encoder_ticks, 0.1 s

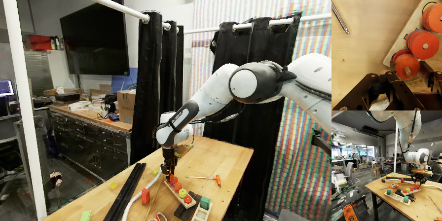R joints -9 49 6 -91 -4 135 -17, 671 -51 54, -8 2 -100, -25 97 4, 35. Camera 136 468 606, 71 -65 -25, -68 -74 -1
1940,2605,2112,1017,2001,3589,1854,35

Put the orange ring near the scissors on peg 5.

1943,2615,2109,1014,1997,3619,1856,0
